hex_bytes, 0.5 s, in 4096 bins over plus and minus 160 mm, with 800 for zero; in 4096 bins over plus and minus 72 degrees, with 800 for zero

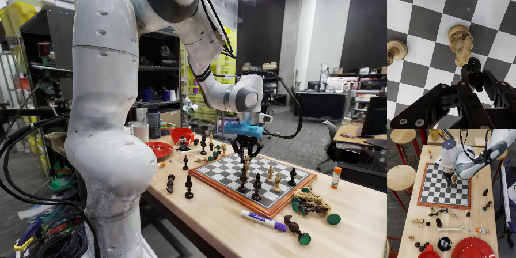R 213 333 730, 0 100 1, -83 0 56, 21. Camera 399, 0 26 97, 100 0 0

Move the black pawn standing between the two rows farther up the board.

8047FA7EC8007FB7F96B4
